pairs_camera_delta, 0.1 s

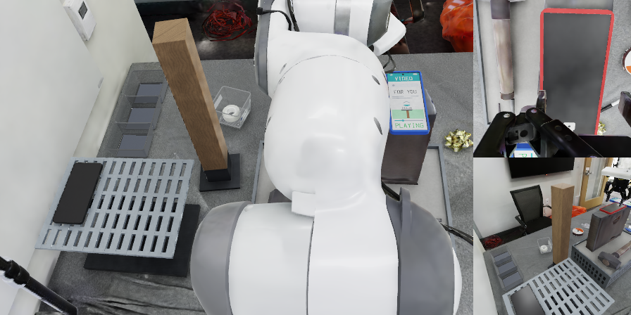R 218 -130 889, 16 55 82, 11 -84 53, 78. Camera 1066, -16 -56 -81

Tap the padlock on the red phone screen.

position x=+5 y=-2 z=-17 rotation rx=-1.4 ry=-0.2 rz=+0.5 grip=-42
